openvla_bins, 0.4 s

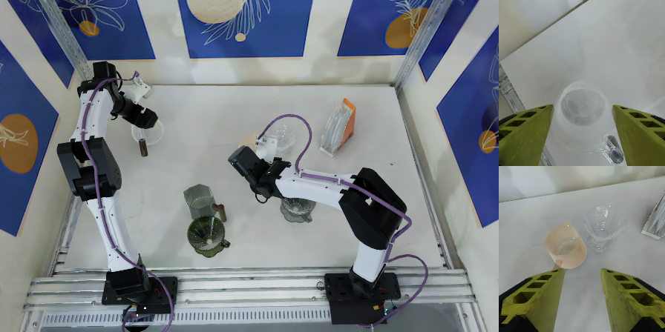R 41 -19 998, 6 -34 94, 99 14 -1, 49. L -347 -168 1070, 25 8 97, 83 50 -26, 76. Camera 967, -1 -51 -86

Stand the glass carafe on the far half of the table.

91 133 124 131 139 134 131 128 130 131 128 128 127 96
